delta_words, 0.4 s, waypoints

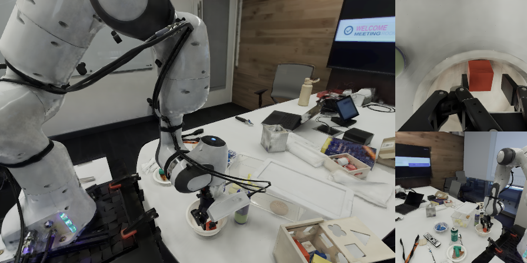R 33 606 458, -1 100 0, -87 -1 -50, 46. Camera 652, -1 46 89, 100 2 0

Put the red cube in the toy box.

R right 3 down 7 away 1 tipaway 0 close 41
